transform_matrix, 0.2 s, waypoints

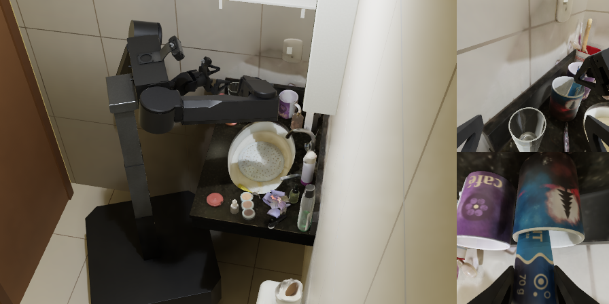R 590 150 137, 51 48 -71, -72 70 -4, 35. L 417 220 190, 95 24 -20, 24 -97 0, 95. Base. Camera 45 -1542 1755, 15 65 -75, 98 -22 0
right matrix: -0.474 -0.717 0.511 0.590 -0.534 0.695 0.481 0.150 -0.700 -0.045 -0.712 0.137; gripper: 0.035
left matrix: 0.196 0.243 0.950 0.417 0.050 -0.970 0.238 0.220 0.979 0.001 -0.202 0.190; gripper: 0.095
base: 0.000 0.000 0.000

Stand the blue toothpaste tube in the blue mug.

right matrix: -0.491 -0.716 0.497 0.584 -0.529 0.698 0.483 0.151 -0.693 -0.026 -0.721 0.126; gripper: 0.024
left matrix: 0.196 0.242 0.950 0.418 0.048 -0.970 0.237 0.221 0.979 -0.001 -0.202 0.190
